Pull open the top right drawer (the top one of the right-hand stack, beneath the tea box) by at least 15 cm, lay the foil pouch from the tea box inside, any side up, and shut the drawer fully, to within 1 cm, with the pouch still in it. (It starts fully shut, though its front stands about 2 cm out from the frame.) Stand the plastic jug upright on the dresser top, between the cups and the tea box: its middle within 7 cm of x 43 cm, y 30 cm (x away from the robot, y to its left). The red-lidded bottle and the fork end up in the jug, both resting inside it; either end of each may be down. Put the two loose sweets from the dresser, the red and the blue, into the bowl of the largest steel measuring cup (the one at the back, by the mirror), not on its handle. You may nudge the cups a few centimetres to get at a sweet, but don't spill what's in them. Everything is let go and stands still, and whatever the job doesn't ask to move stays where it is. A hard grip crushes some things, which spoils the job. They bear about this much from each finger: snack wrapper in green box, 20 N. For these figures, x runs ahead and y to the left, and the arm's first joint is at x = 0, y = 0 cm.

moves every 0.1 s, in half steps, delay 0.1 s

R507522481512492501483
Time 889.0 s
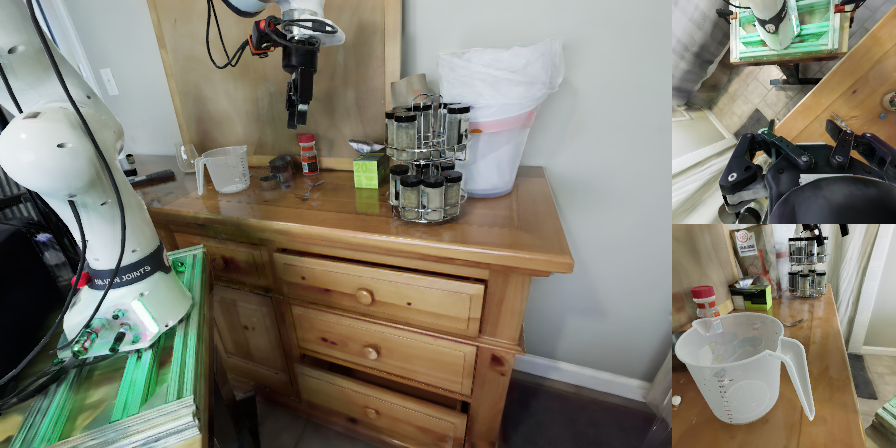C527 R474537433483594471465522591087e398438380

R514544463524486500483
R513546457524486500486
R511552442530484499500
R510552440537482499500
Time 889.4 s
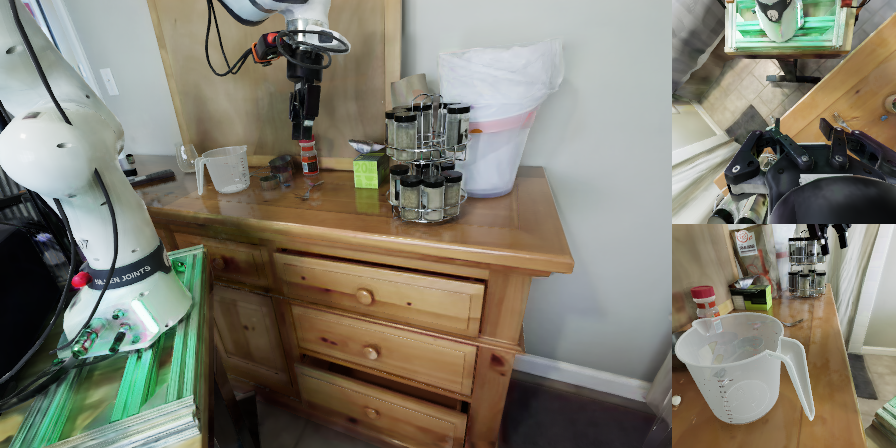C527 R477543430484596477459515590070e398438379

R504540450532484499500
R506544445534482498500
R507550444538480496500
R505542454531482497500
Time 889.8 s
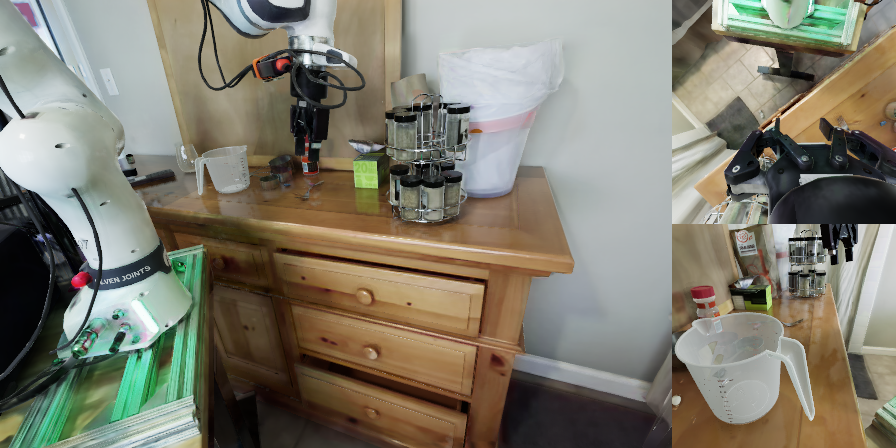C527 R480551423484598491451500587070e394438375

R507546448534482498500
R509550448536480497500
R509540456531484497500
R511546451533484496500
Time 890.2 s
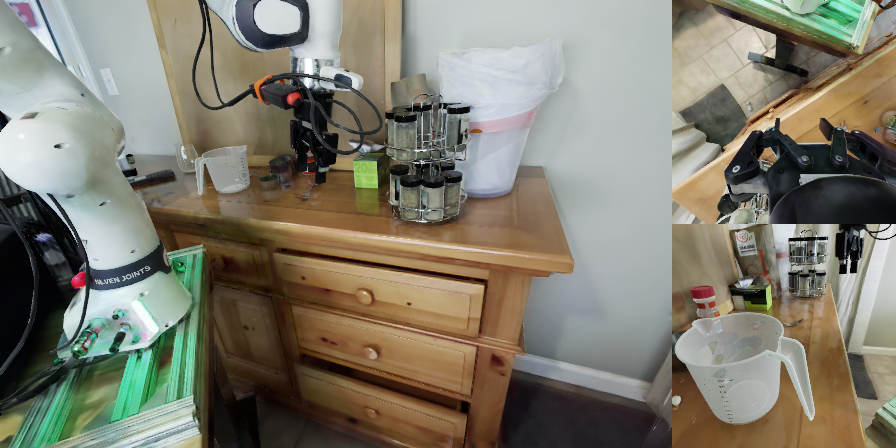C527 R481559415484599505443487581070e394438372

R514550450536480497500
R514544458531484497500
R520554456533484496500
R525562458536482497500
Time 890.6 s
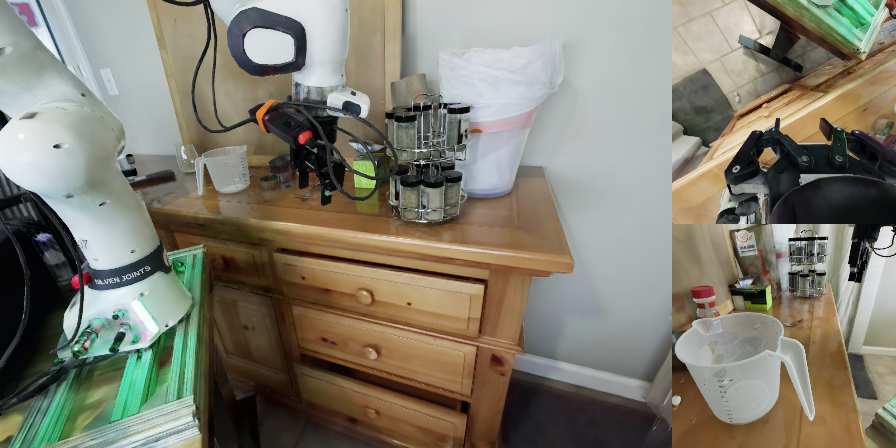C527 R483566408483597519436474573070e396438370

R522554466530484498500
R526564466529486496500
R532572470530486493500
R532564479525488493500
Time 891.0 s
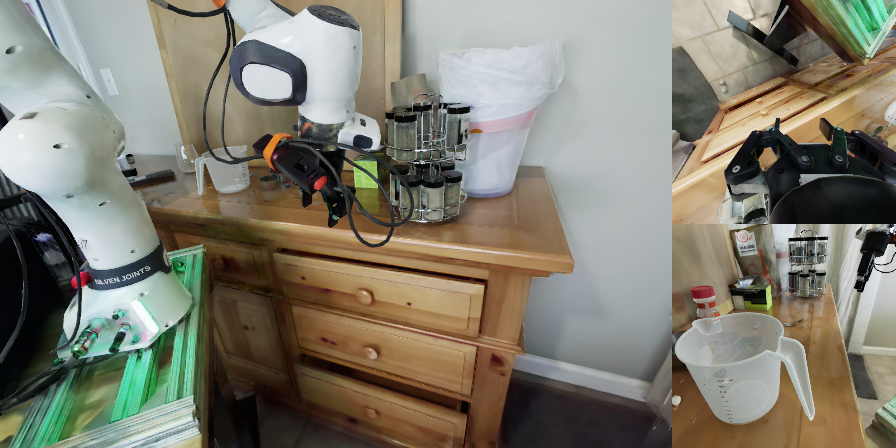C527 R485574402482592534431464563070e404438370

R539572480527488492500
R547578483529488491500
R549572487525490491500
R552582485525490491500
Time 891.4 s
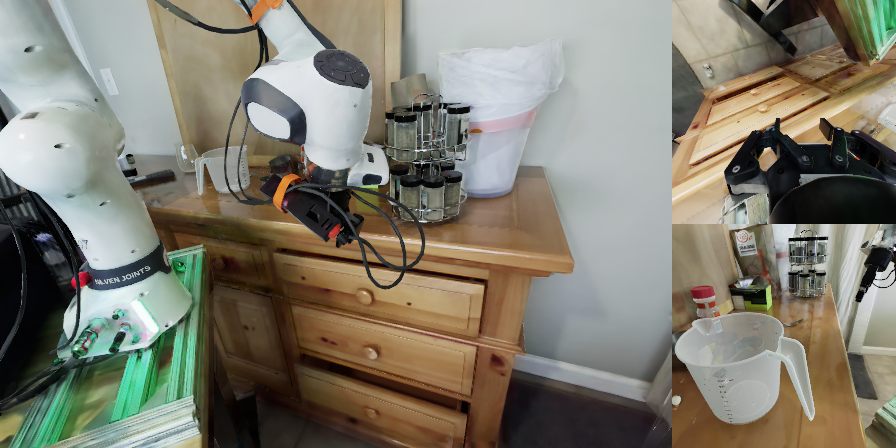C527 R487583400483587546427458554070e415439372

R555586490526490490500
R554582493526492490500
R553588491526492490500
R554592493526494490500
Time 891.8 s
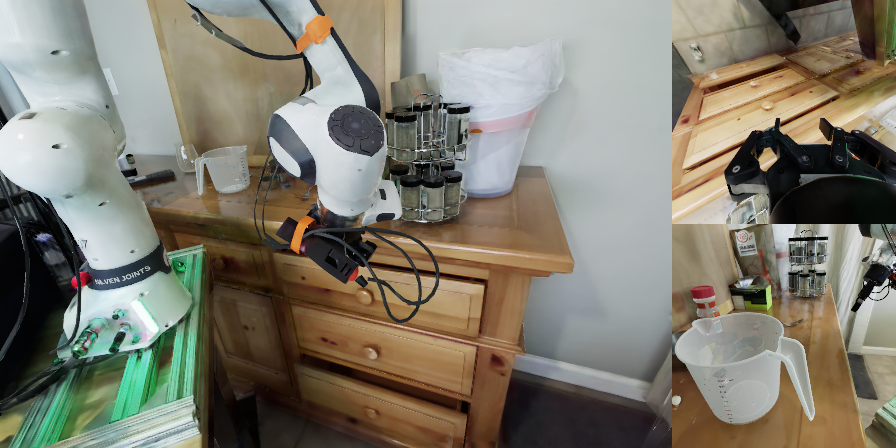C527 R492595398486581557423455545070e434445378

R552584498525494491500
R548590504521494493500
R544590511519494494500
R542584514517496494500
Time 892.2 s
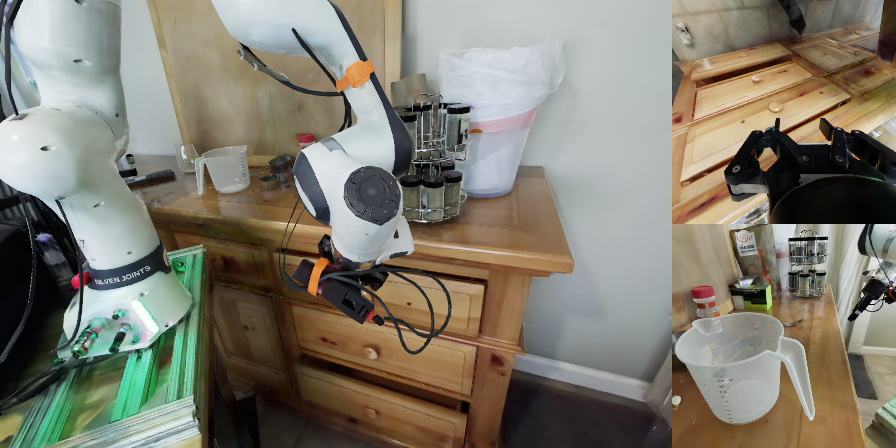C527 R497607397487576564420454539070e449454380

R534562513514498496500
R532552512509498496500
R529542511507500497500
R528536514506500495500
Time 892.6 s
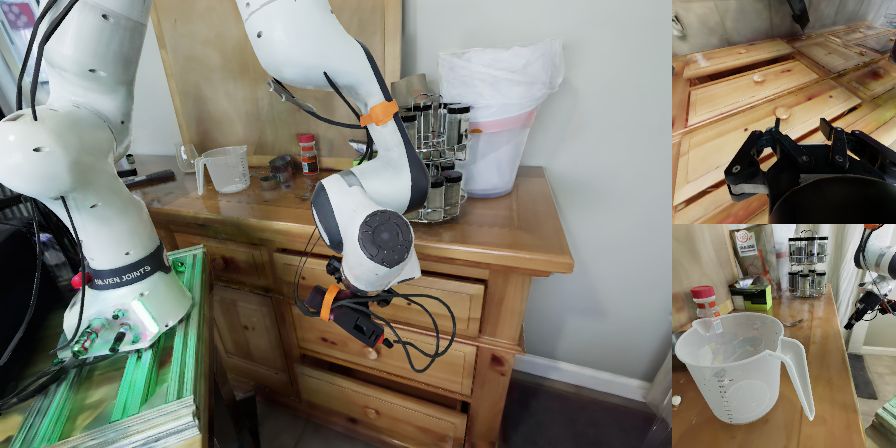C527 R499617398486573567420452535070e459463381

R525532513506500495500
R522528510505500496500
R521524508505502498500
R520522506505502496500
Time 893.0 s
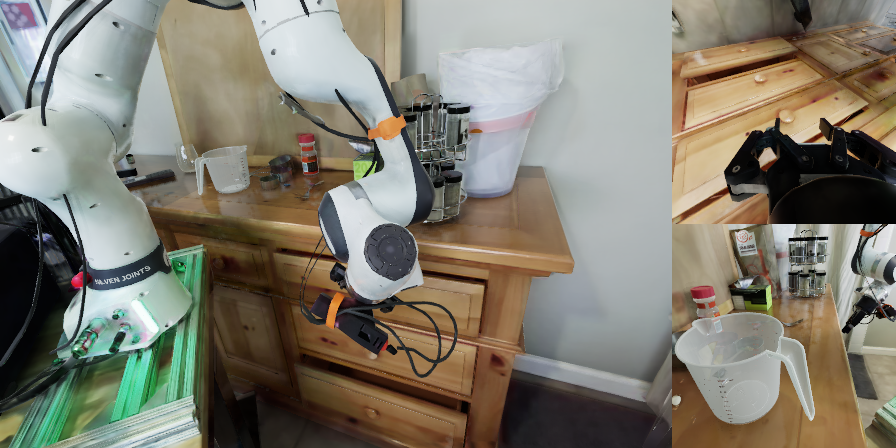C527 R500623400486572568419452534070e463467382

R520520506505502496500
R520520506505502496500
R520516504
R520510504
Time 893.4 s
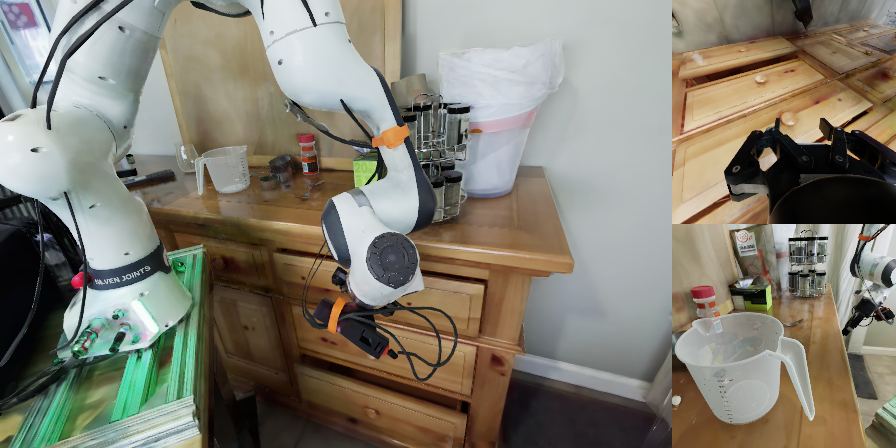C527 R501625400486572568419452534070e465470382

R519506502
R517502503
R517500503
R517500503
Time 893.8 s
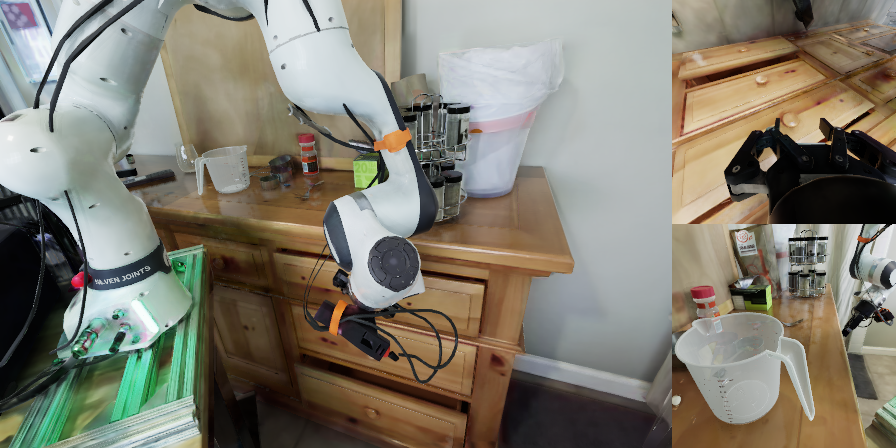C527 R501627401486572568419452534070e466471382

R513500501
R509500500
hold
hold
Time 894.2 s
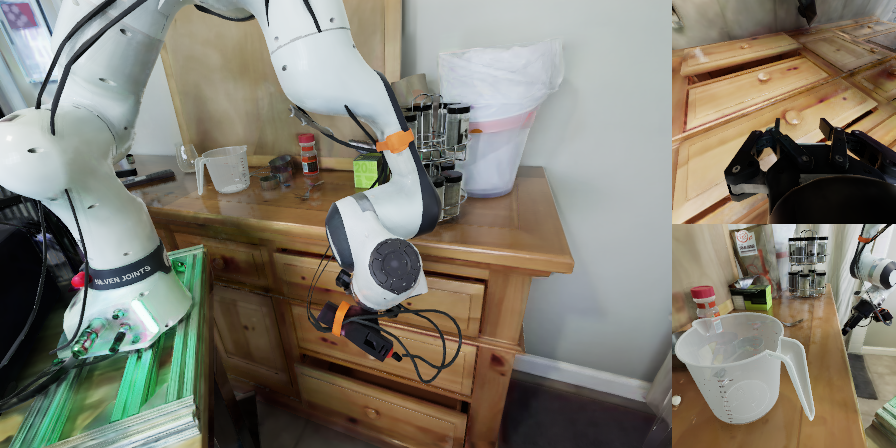C527 R503626401488571569419453535070e466471381

hold
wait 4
R501516517
R505532535
R503532531
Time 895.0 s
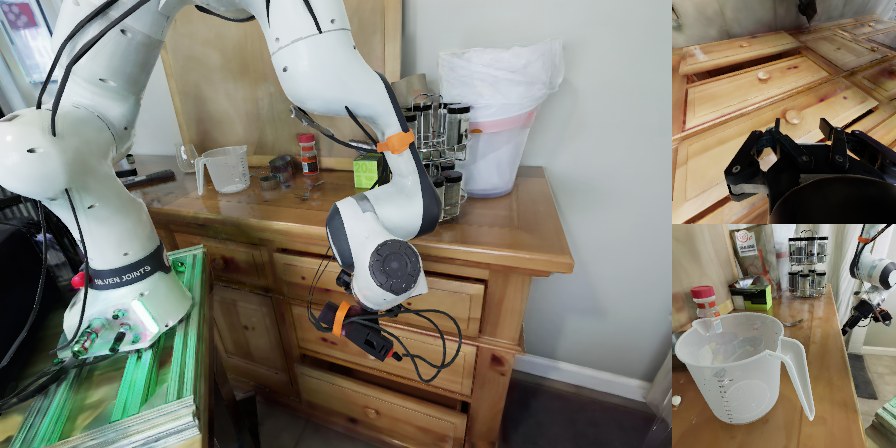C527 R503627401488571570419453534070e466471381

R504540533
R505544531
R508542527493498499500
R506534519493498499500
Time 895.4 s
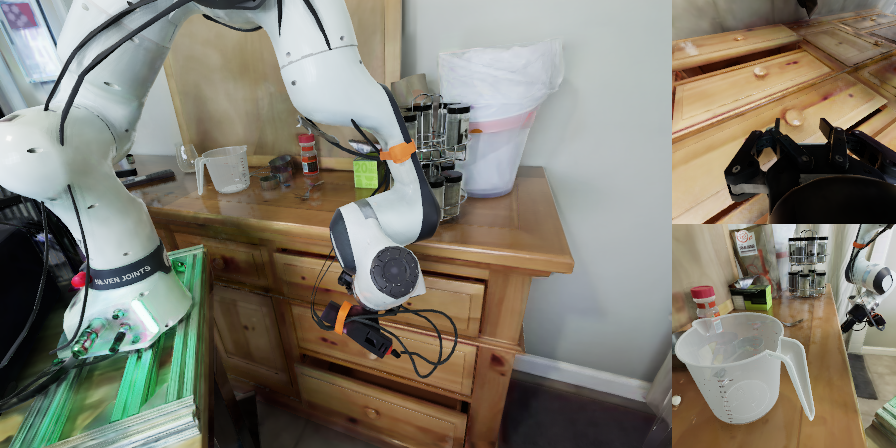C527 R504631408488569571419452533070e469475383

R506528517493498499500
R505524515493498499500
R506522513493500499500
R504520514493500499500
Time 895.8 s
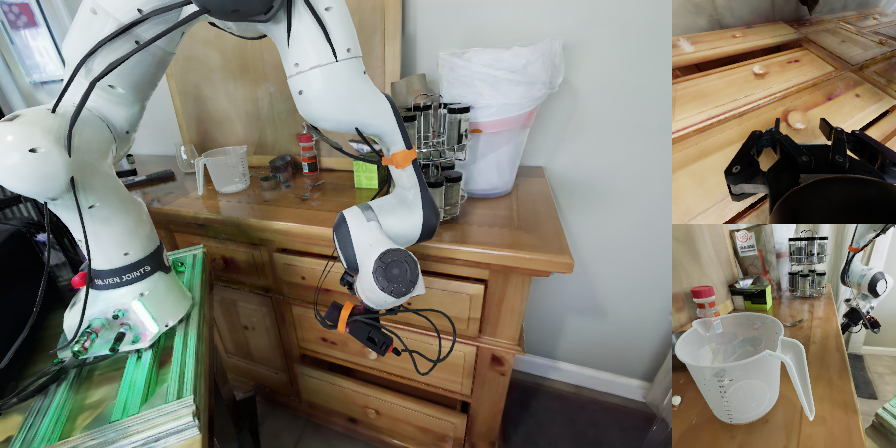C527 R504634411488569571419452533070e470478384

R503518507493500499500
R501518506493498499500
R501520506493498499500
R500522509493498499500
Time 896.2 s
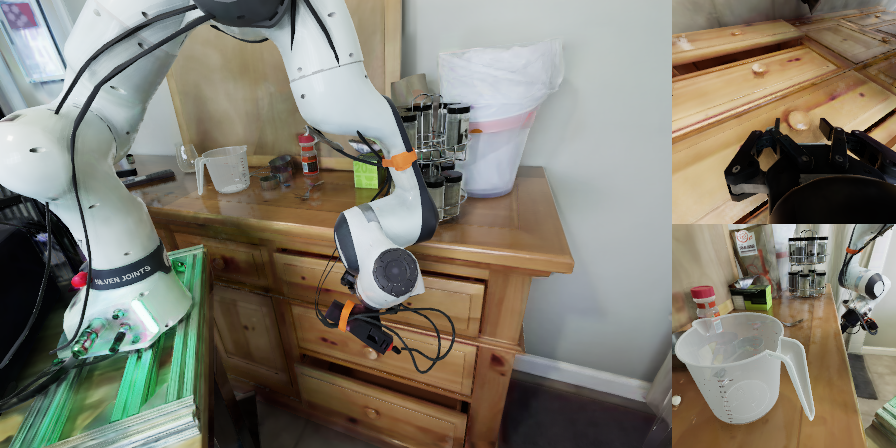C527 R505635414488569571419452533070e471479385

R498520505493498499500
R498516501493498499500
R499512498493500499500
R500510496
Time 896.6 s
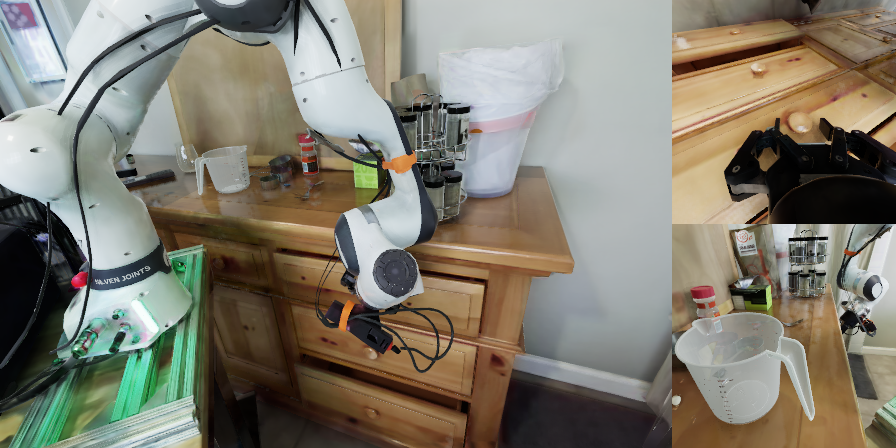C527 R504637415488569571419452533070e471480386

R500508496
R499508498
R497504499
hold
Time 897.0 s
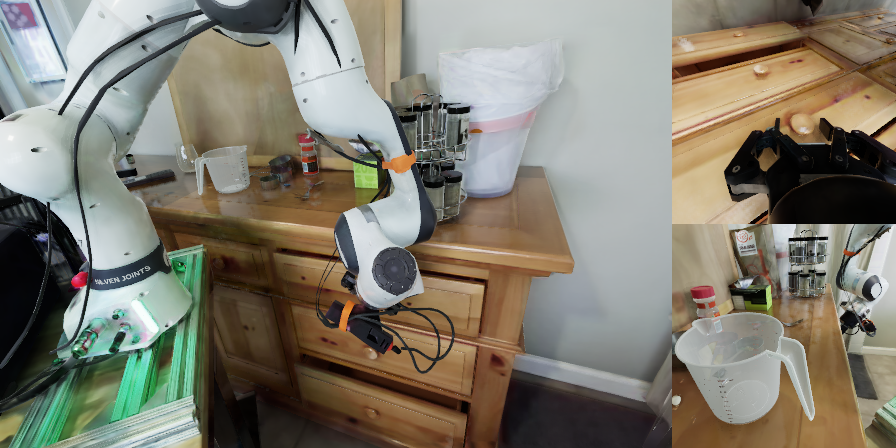C527 R505638415488571570419453534070e471480386

hold
hold
hold
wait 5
R499498498501500502460
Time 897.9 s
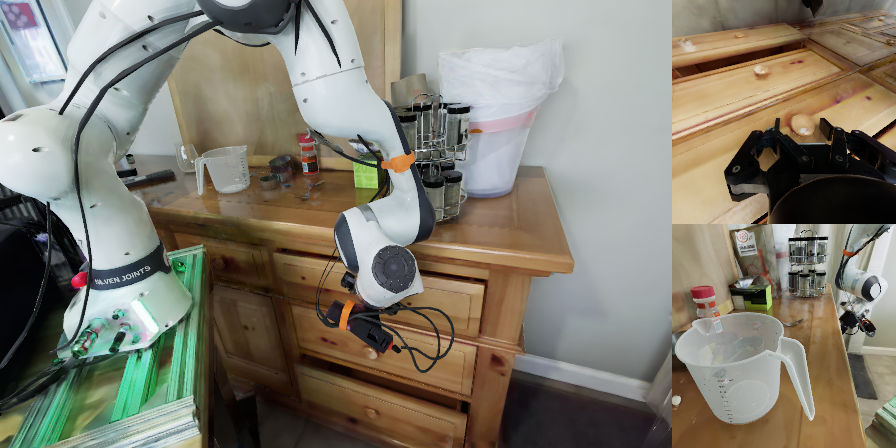C527 R505638415488572569419453534070e471480387

R499498498501500502460
R499498498503500501460
R500498500503500501464
R500498500500500500474
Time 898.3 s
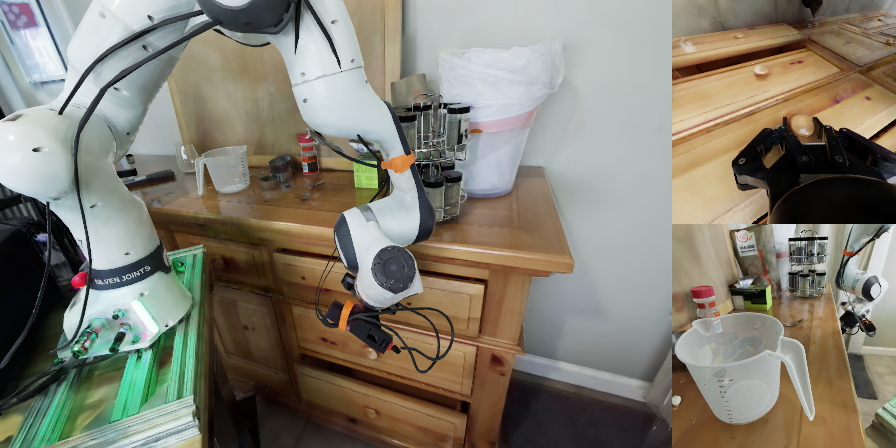C527 R504638415488571569419453534045e471480387

R504500498500500500478
R504500498500500500478
R504500498500500500478
R504500498
R504500498
R504500498
R504500498
R497500479
R488500459
R476500432
R467500407
R466500406
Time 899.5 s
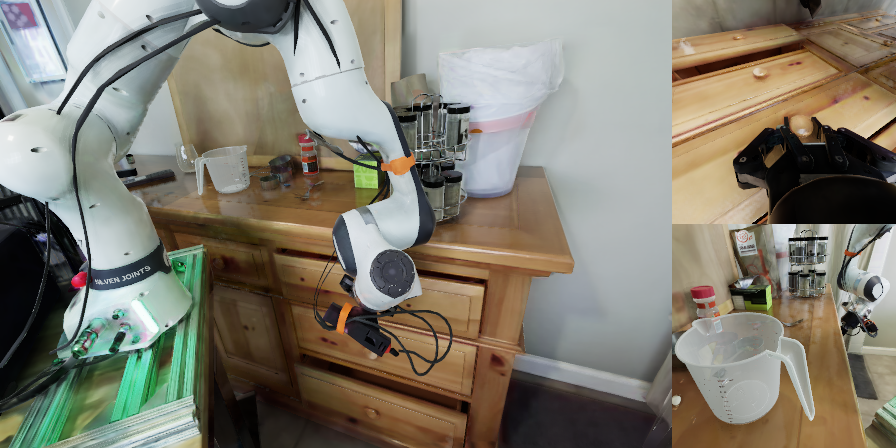C527 R503638412488571570419452534043e472480385

R462500397
R461500395
R467500407
R466500406
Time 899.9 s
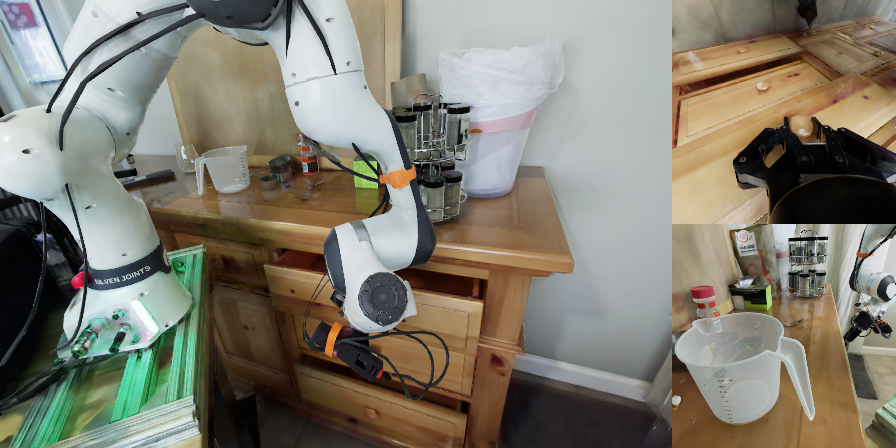C527 R498638401487570570419452534043e472480380

R464500402
R468500411
R467500407
R467500403
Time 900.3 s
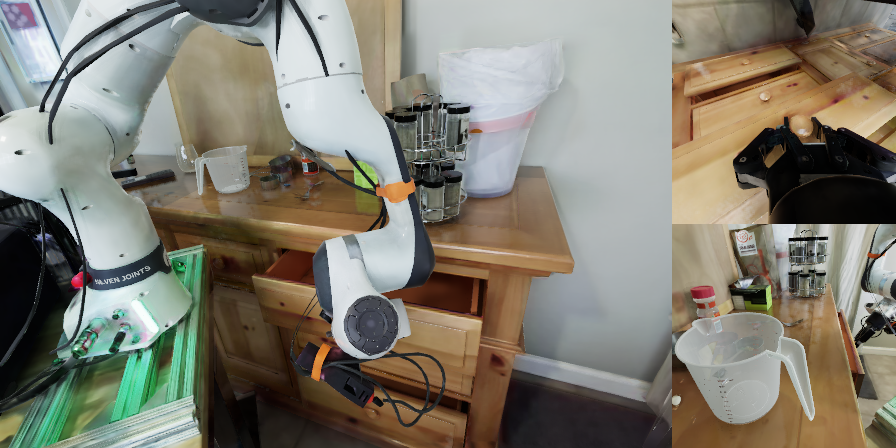C527 R493638388487570570419452534043e472480374

R471500412
R469500408
R470500410
R472500414
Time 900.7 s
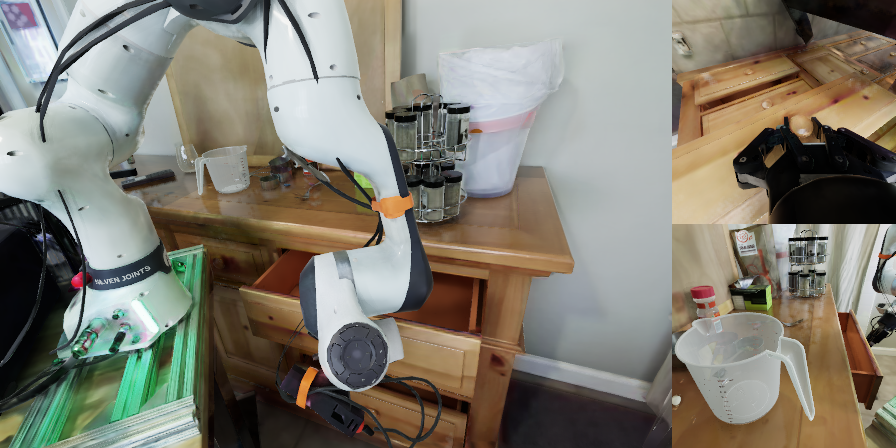C527 R488638377487570570419452534043e472480369

R482500436
R483500444
R487500453
R489500457
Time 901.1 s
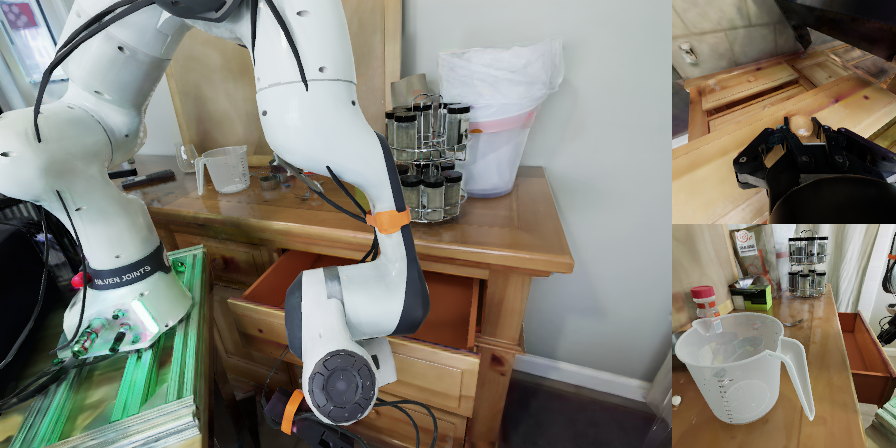C527 R484638369487571570419452534043e472480365

R491500460
R492500462
R493500466
R494500468
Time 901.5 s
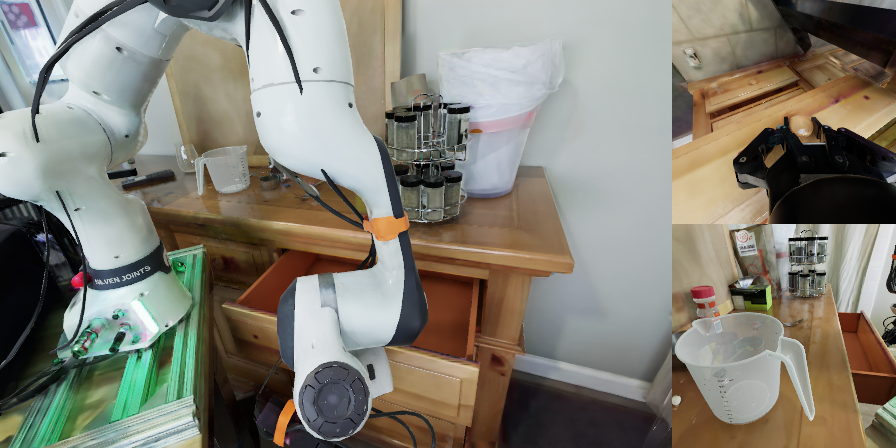C527 R482638364488571569419452535043e471481363

R494500468
R494500468
R497500473
R499500478
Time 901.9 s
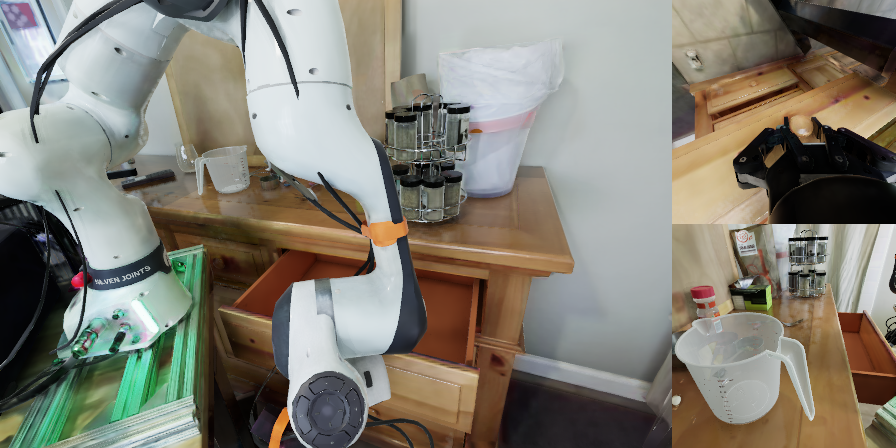C527 R481638361488571569419452535043e471481361

R501500484
R502500486
R503500488
R505500491
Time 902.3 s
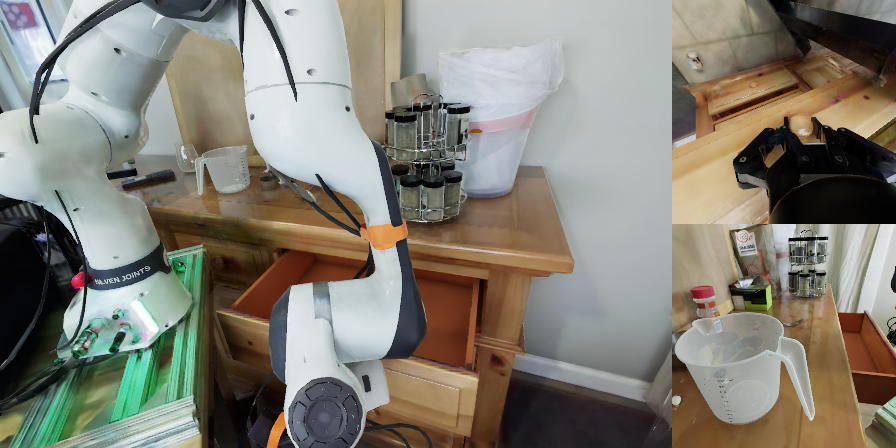C527 R481638360488571569419452535043e471481361

R506500493
R506500493
R506500493
R506500493501498497540
R506500493501498497540
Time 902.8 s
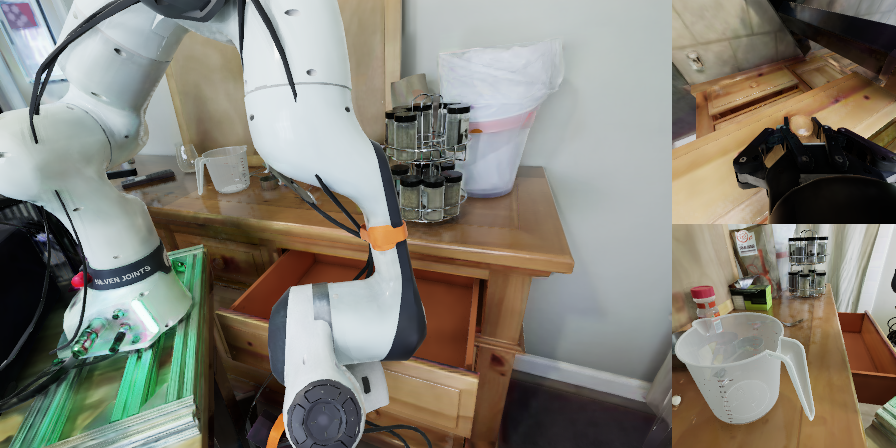C527 R480638360488571569419452535043e471481361

R506500495501498497540
R500500504502498499531
R493500514503498501522
R492502517503498501512
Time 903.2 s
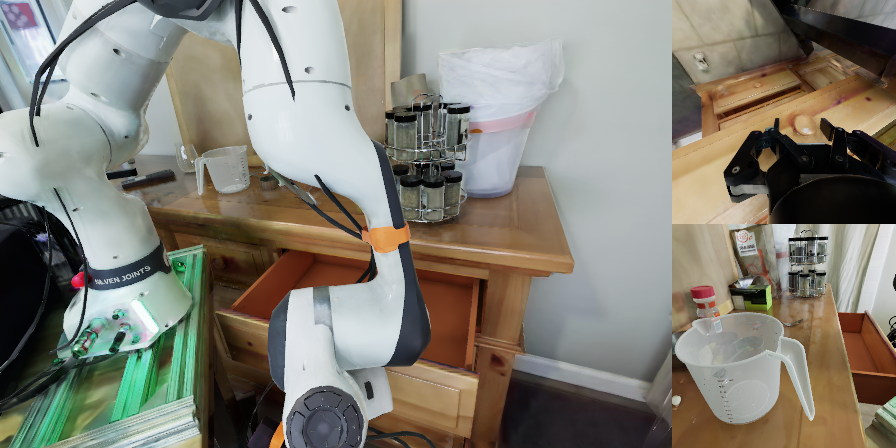C527 R482638357489572569419454536072e471481360

R494502516
R497500512
R498500510
R501498506
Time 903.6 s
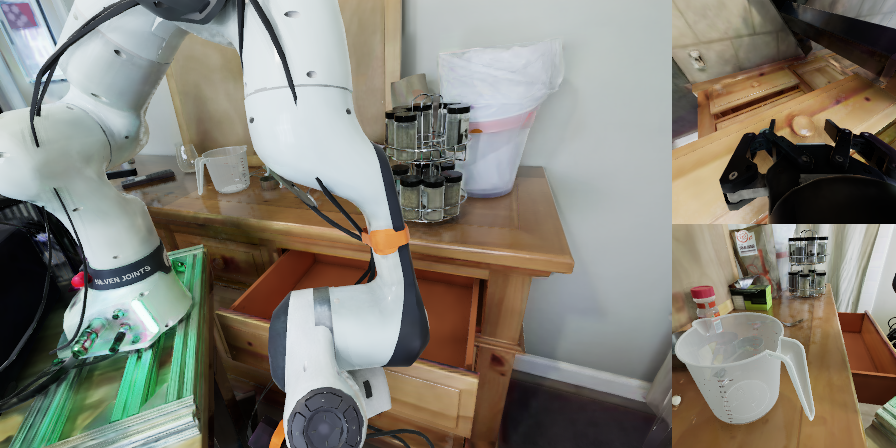C527 R481638358488571570419453534084e472482360

hold
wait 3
R501464482
R504428465496502502500
R502392466489504500500
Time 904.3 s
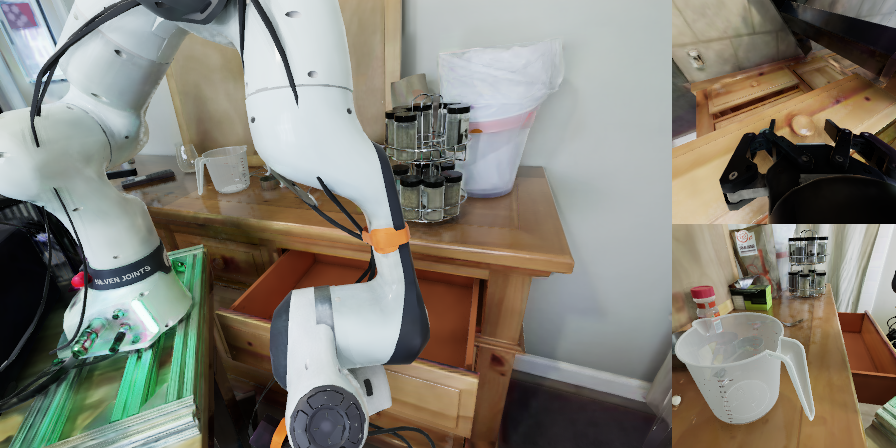C527 R481638358487571569418453533084e471480360

R503362479485508500500
R499346503479512498500
R493342519475512498500
R488348536473514499500
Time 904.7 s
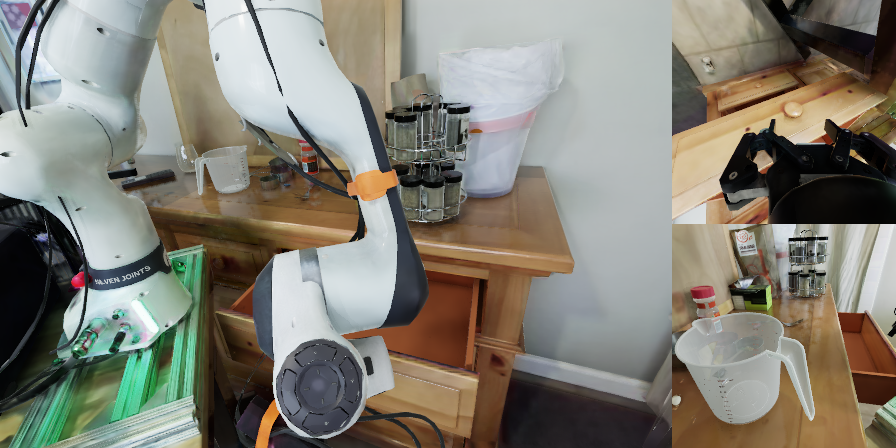C527 R482625353488575565419455537084e464470362

R487354548472514497500
R489366562472514497500
R492374574472516495500
R497386589473516495500
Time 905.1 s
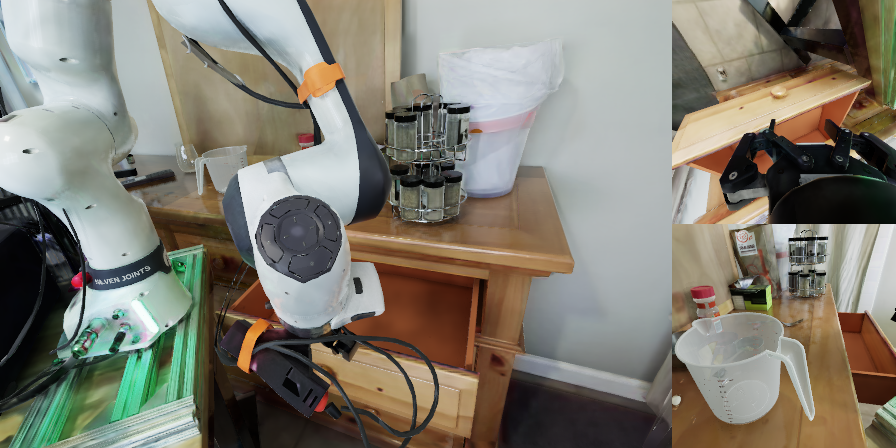C527 R481605358490585552421461547084e441449369

R500394601474516492500
R504402610474518492500
R507406613474518492500
R510410614474518490500
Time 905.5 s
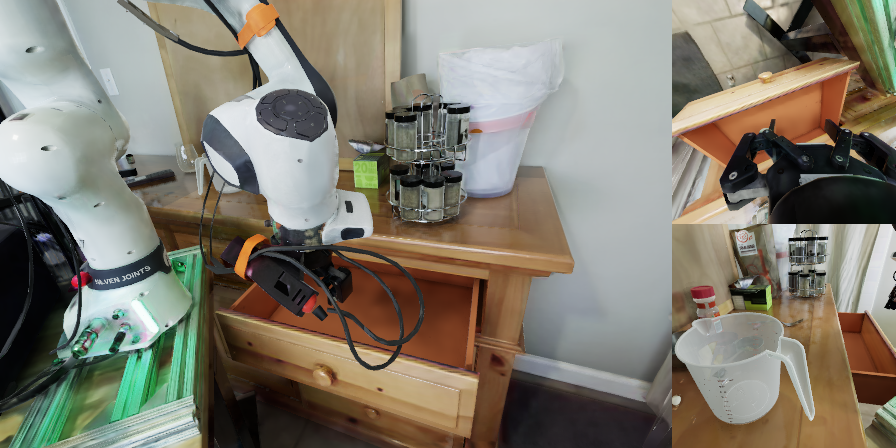C527 R481593370491591542423467555084e418440368

R511414611474516490500
R511416607472516491500
R512418604473518493500
R513422602473518493500
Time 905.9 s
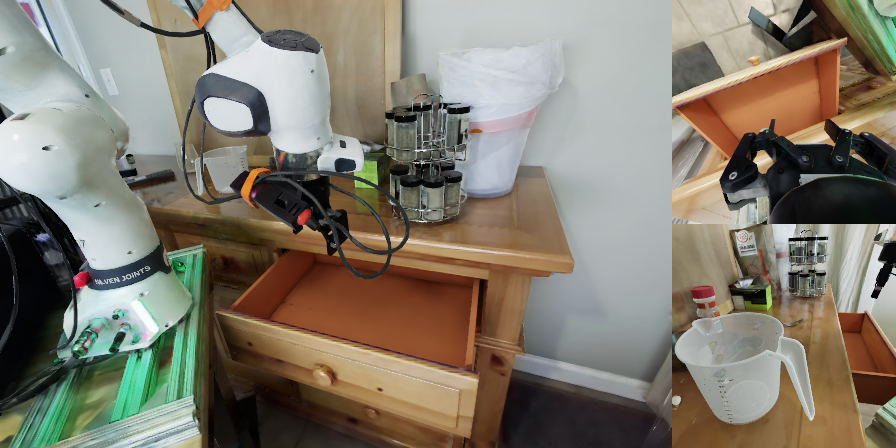C527 R483581388494595529425477562084e399438367

R511424601473518495500
R512430594477516497500
R516432587481516498500
R520442572484514499500
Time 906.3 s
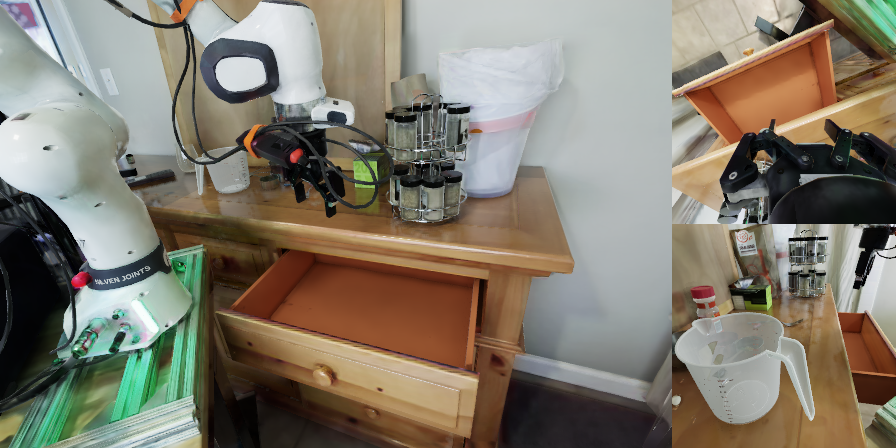C527 R483571404499599516429488569084e389439370

R523448571486516498500
R526452576488516497500
R524458573490516498500
R527462580492516497500
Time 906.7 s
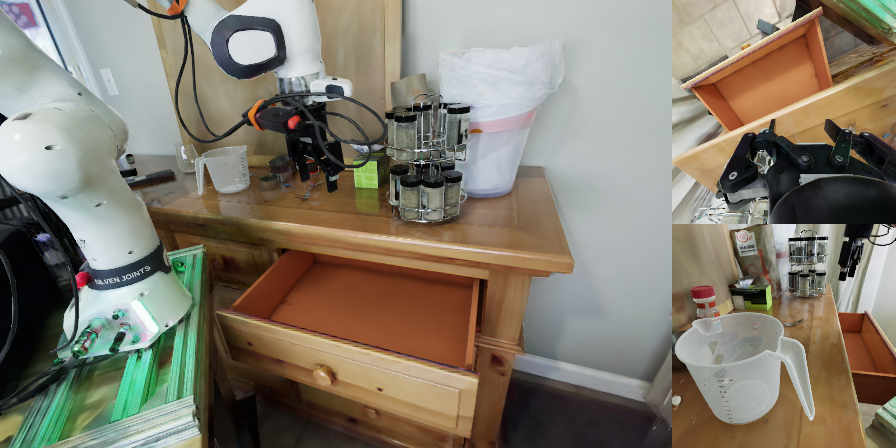C527 R486563417503600509433495574084e388439373

R531466583492518497500
R531472578495516498500
R534474585497518497500
R538476588498518496500
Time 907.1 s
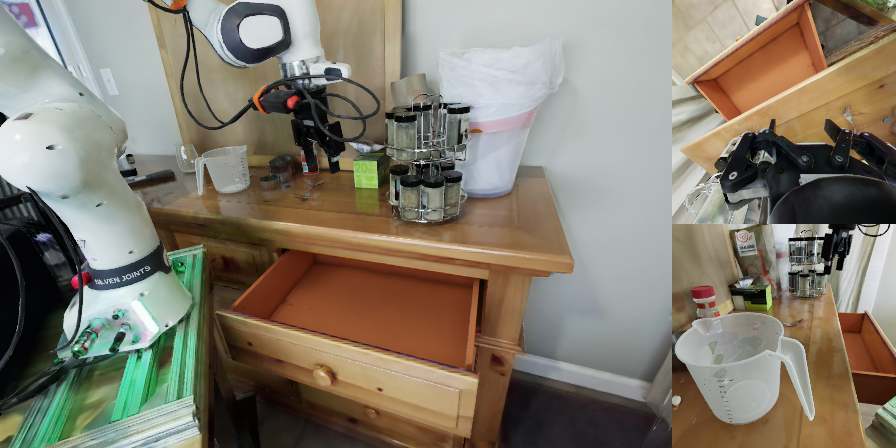C527 R488558426507600507437499578084e389439375

R538478584498518496500
R540480589502518495500
R545482594503520492500
R545484589505520491500
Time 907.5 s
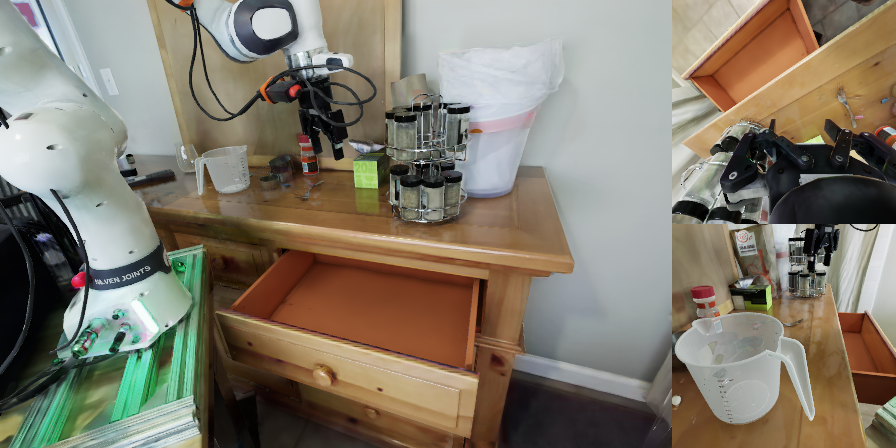C527 R491554439511599506443501582084e393438378

R547486595507520490500
R551486598507522490500
R548488592507520490500
R552486595508520490500
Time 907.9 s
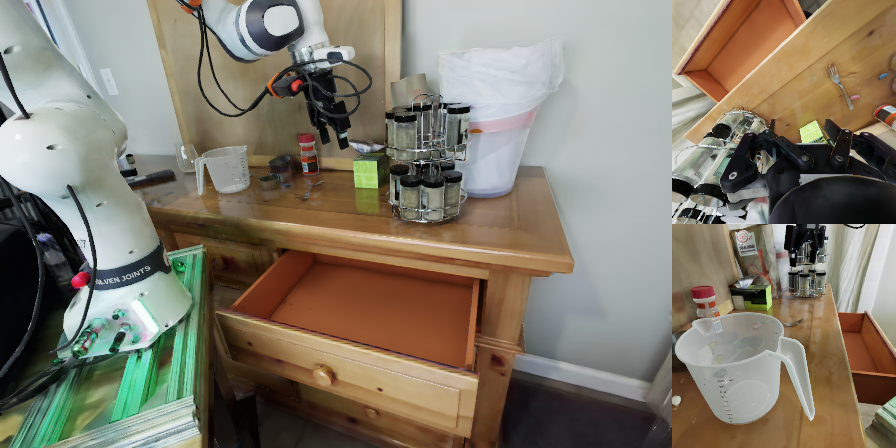C527 R496552451517598507451502587084e399438381

R551488593508520490500
R550488587508520490500
R543492566506516495500
R540494559506514495500
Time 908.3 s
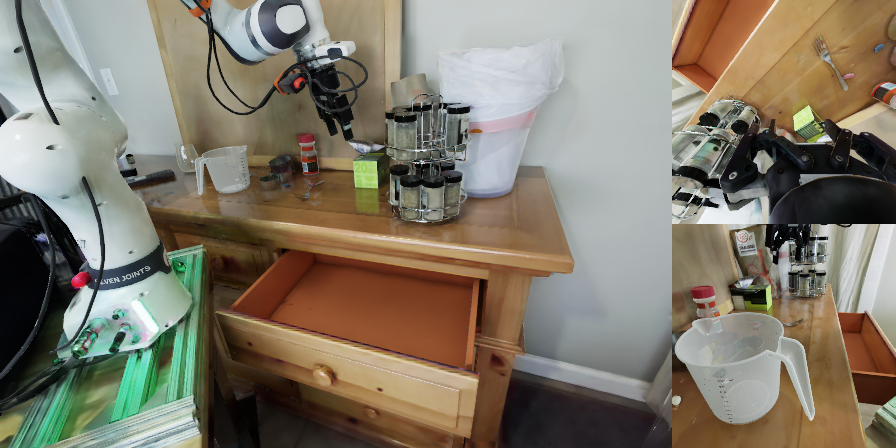C527 R500550463523597509457502590084e405439385

R538492551505514496500
R538492549505512496500
R531492545505512496500
R529494540505510496500
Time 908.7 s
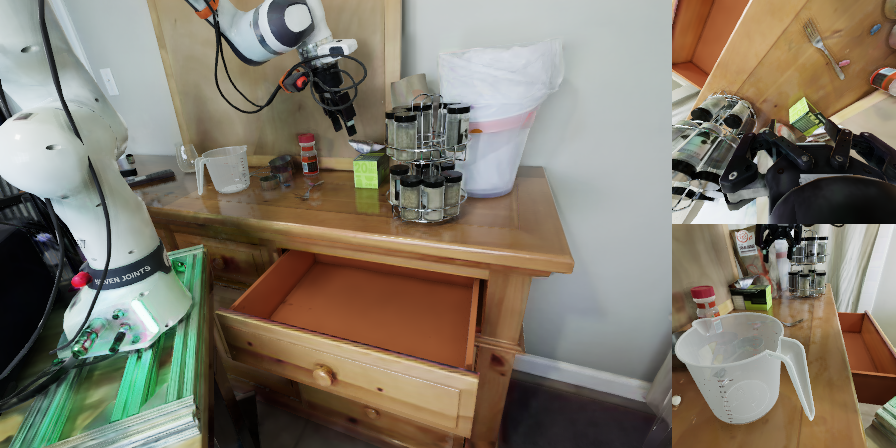C527 R503549469526596509461502592084e409439386

R527496536505510498500
R526496532505508498500
R527496531504508498500
R527496531503508497500
